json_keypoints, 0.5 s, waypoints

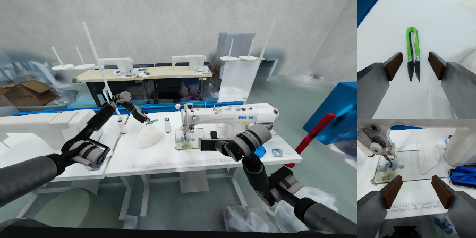R 564 -150 121, 74 0 -67, 0 -100 0, 49. L 861 246 19, 29 -50 -82, -87 -50 0, 44. Base. Head 0 37. Camera 126 -4 604, 79 3 -61, 2 -100 -2
{"right": {"points": [474.5, -149.3, 201.3, 563.7, -115.2, 120.9, 563.4, -184.4, 121.0]}, "left": {"points": [826.6, 305.7, 116.9, 833.3, 230.1, 18.7, 888.8, 262.1, 18.7]}, "base": [0.0, 0.0, 0.000], "head": [0.000, 0.648]}

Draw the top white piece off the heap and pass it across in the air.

{"right": {"points": [474.7, -149.5, 201.6, 563.7, -114.9, 121.0, 563.5, -184.7, 121.1]}, "left": {"points": [787.8, 327.6, 168.8, 793.5, 237.8, 83.1, 852.0, 264.9, 82.9]}, "base": [0.0, 0.0, -0.003]}
